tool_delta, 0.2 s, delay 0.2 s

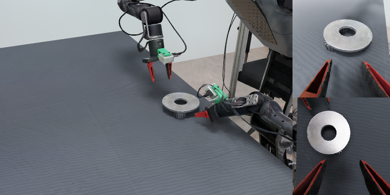R 54 577 1171, 16 92 -35, -90 -1 -44, 59. L 201 654 1047, -63 50 60, 69 0 72, 60. Camera 685, 0 49 87, 100 0 0

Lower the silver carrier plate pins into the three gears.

done
